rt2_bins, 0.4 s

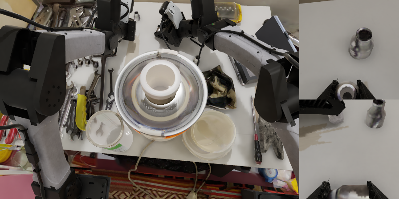R 553 98 19, 28 83 -48, 95 -32 -1, 33. L 570 213 27, 76 -14 -63, -17 -98 0, 18. Camera 86 67 600, 32 7 -94, 9 -100 -4

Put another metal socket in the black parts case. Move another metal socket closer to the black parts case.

0 129 109 156 104 120 127 181 111 117 164 128 131 112 223
